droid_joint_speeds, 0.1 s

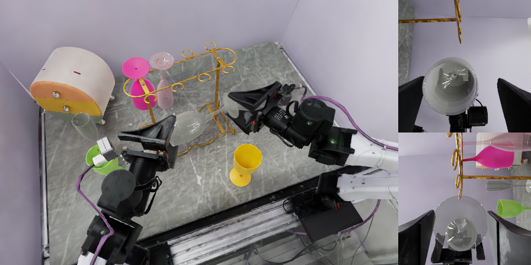R joints 47 52 37 14 20 90, 255 -60 328, 88 47 -1, -1 -1 -100, 69. L joints -40 33 34 0 -11 -90, 218 114 343, 87 -49 2, -1 2 100, 91. Camera -85 147 833, 49 -16 -86, -32 -95 0

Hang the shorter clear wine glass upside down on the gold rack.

[-0.06, 0.10, 0.28, -0.16, -0.15, -0.45, 0.69, 0.57, -0.24, 0.10, -0.44, 0.41, 0.15, 0.00]
